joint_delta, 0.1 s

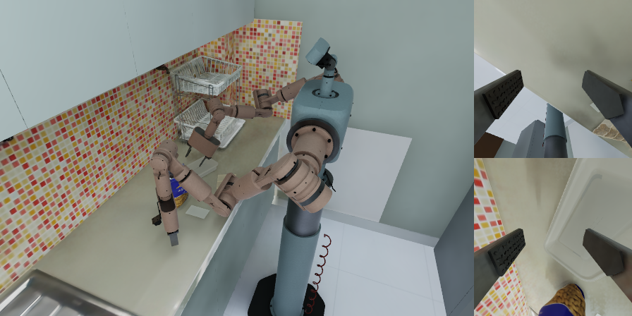R joints -32 95 42 -58 20 82 132, 620 -94 74, 48 3 -88, -88 -2 -48, 82. L joints -128 -107 85 -104 26 139 -29, 424 418 117, 0 0 -100, 68 -74 0, 82. Camera -70 995 951, 31 -76 -56, -93 -38 0

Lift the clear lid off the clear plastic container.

R499489501494510497486500
